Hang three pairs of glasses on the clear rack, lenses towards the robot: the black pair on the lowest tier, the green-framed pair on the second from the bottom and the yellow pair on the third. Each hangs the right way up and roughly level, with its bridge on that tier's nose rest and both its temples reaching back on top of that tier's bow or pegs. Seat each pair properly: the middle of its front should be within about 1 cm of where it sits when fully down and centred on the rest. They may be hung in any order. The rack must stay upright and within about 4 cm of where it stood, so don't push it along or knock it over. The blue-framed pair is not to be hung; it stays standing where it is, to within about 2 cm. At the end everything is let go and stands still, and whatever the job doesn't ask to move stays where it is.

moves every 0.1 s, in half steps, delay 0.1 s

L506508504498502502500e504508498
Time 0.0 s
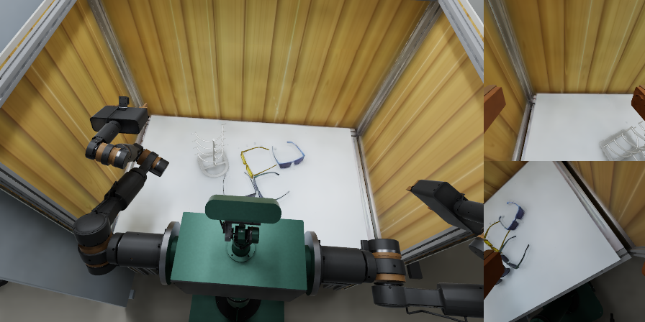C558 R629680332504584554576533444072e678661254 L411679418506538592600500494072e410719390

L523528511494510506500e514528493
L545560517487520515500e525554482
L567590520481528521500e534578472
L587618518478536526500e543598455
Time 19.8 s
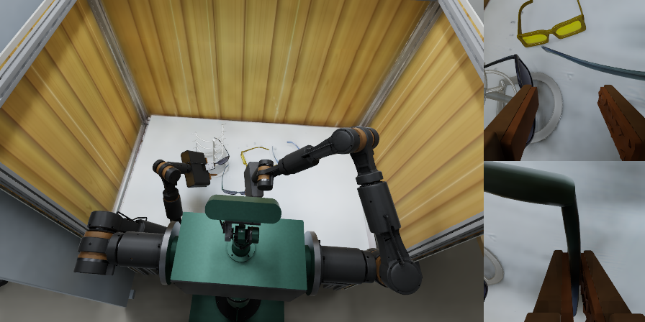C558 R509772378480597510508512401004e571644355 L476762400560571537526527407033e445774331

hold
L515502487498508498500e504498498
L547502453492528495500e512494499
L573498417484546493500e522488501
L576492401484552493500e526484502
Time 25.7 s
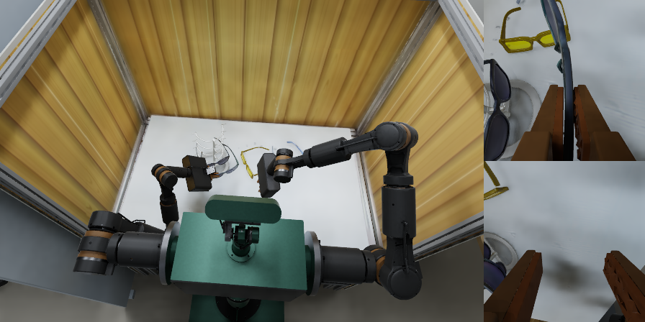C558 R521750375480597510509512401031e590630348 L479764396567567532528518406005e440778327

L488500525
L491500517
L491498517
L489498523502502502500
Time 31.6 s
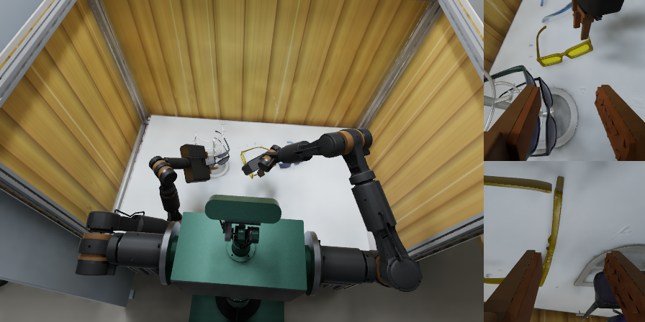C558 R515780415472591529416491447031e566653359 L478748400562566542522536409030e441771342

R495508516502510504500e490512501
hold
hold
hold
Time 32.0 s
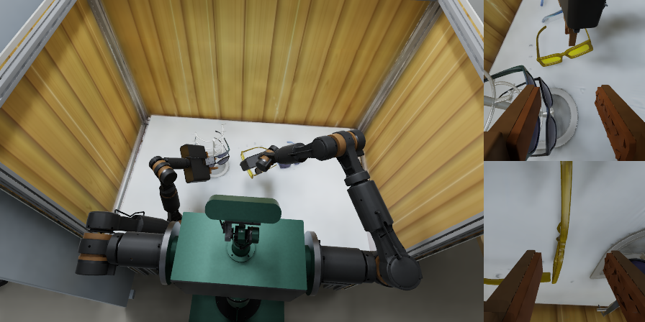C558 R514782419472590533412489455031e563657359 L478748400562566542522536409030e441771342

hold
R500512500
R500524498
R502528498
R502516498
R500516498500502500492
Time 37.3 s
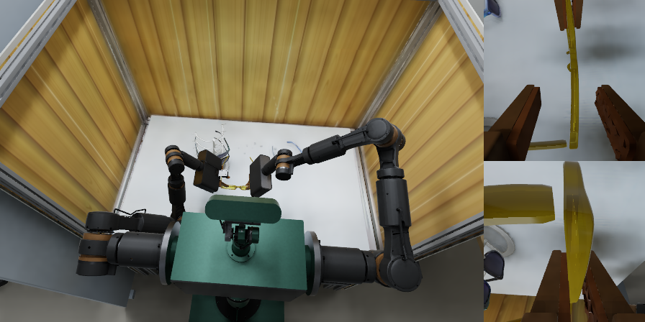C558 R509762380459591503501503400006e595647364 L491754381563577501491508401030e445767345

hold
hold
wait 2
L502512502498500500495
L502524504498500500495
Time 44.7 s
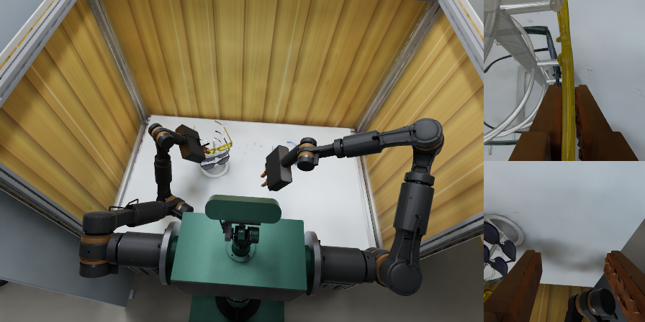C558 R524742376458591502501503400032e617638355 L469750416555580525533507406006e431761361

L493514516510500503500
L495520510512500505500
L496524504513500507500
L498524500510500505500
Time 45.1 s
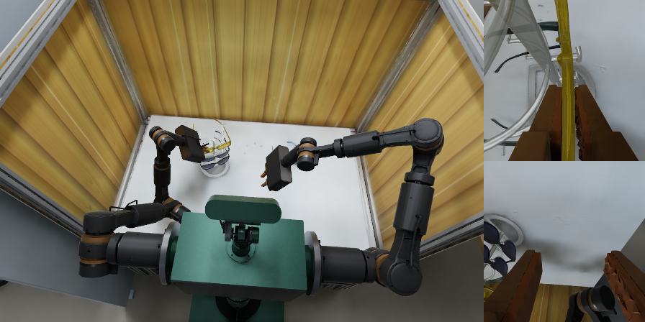C558 R524742376458591502501503400032e617638355 L468753419553579532533515407006e428763360

L500520498508500503500
L500516498
L500510498502500502500
L500504500502500502514
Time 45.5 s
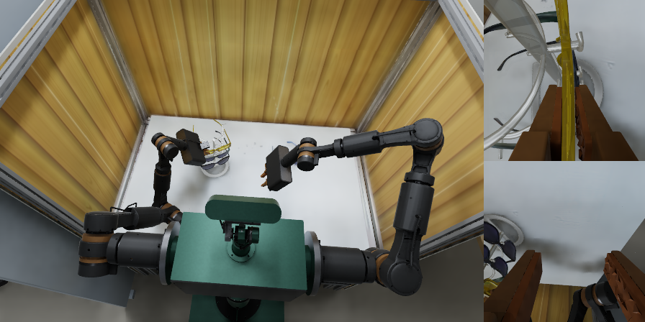C558 R524742376458591502501503400032e617638355 L468756419551578536533521408006e426767356

L500502500500502500513
L500500500500500500506
hold
hold
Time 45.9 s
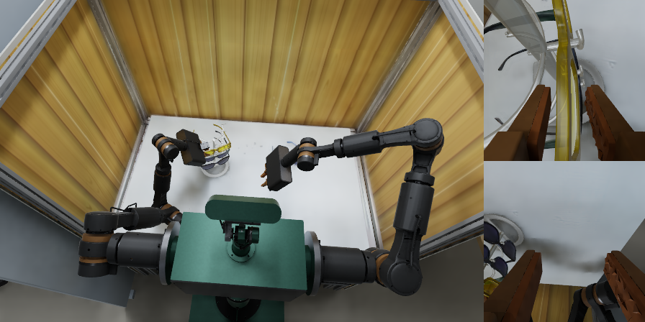C558 R524742376458591502501503400032e617638355 L468757419550578536532522408019e425767356

hold
L488484495
L475466490
L477458487500500500505
L483456485500500500505
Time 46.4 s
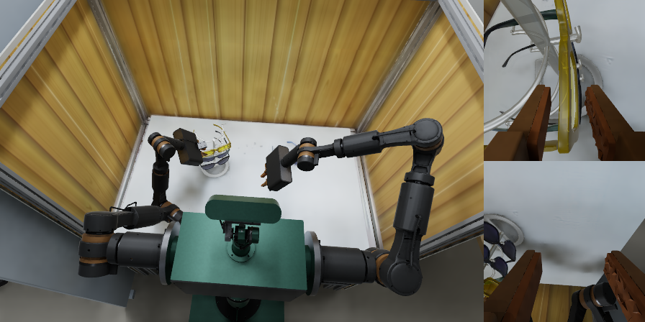C558 R524742376458591502501503400032e617638355 L464753418550579536532522408020e426765358

L504454476502500500507
L524452466502500500505
L537454459500500500507
L543454457500500500505
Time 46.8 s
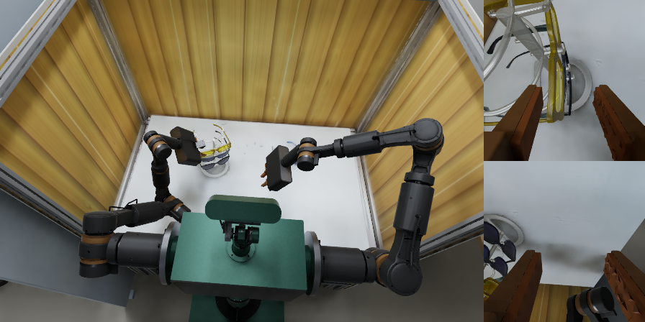C558 R524742376458591502501503400032e617638355 L466743411549579536532522408030e431760362

L534466468
L523478480
L511490489
L504496498
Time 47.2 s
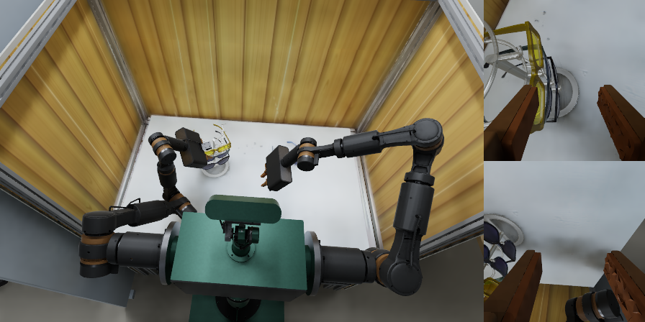C558 R524742376458591502501503400032e617638355 L472737405550579536532522408033e438756363

hold
hold
hold
hold
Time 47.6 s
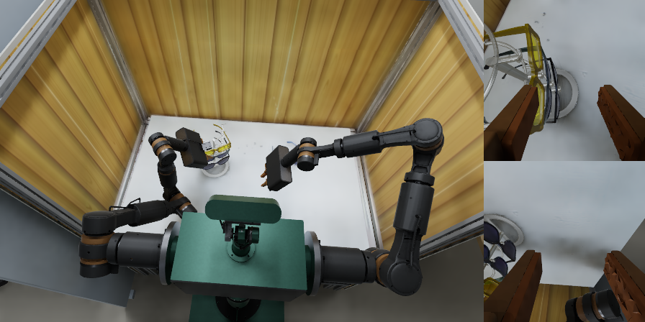C558 R524742376458591502501503400032e617638355 L472737405550579536532522408033e438755363

hold
hold
hold
hold
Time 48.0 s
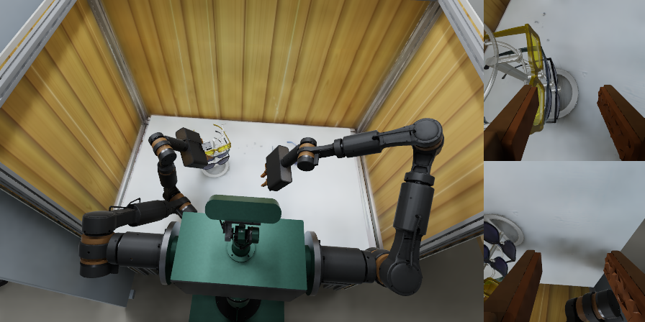C558 R524742376458591502501503400032e617638355 L472737405550579536532522408033e438755363

hold
hold
hold
hold
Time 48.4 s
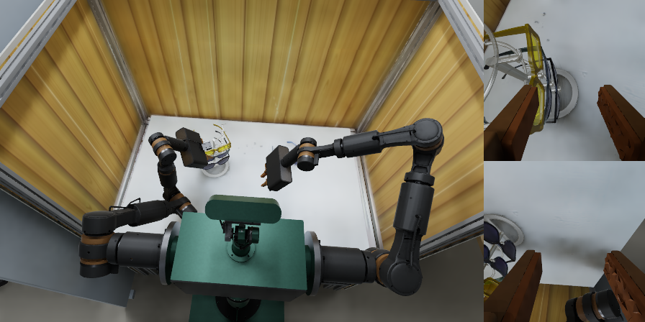C558 R524742376458591502501503400032e617638355 L472737405550579536532522408033e438755363

done
